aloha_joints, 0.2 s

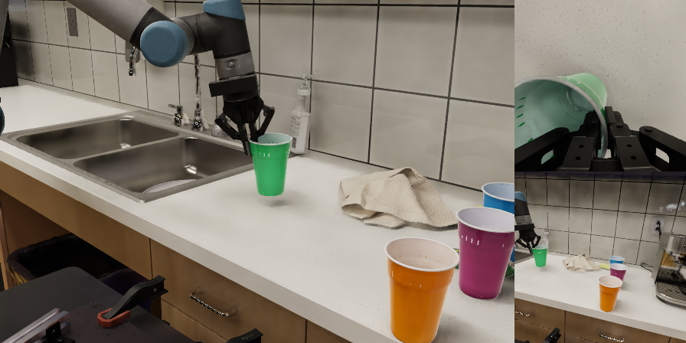R joints -225 -72 107 -136 -91 95, 511 -332 125, 13 -14 -98, -63 76 -19, 5. Camera -258 -1106 429, 68 67 -31, 70 -71 0
[-3.935, -1.259, 1.872, -2.370, -1.581, 1.655, 0.06]

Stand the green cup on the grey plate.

[-3.850, -1.325, 1.880, -2.319, -1.598, 1.739, 0.06]
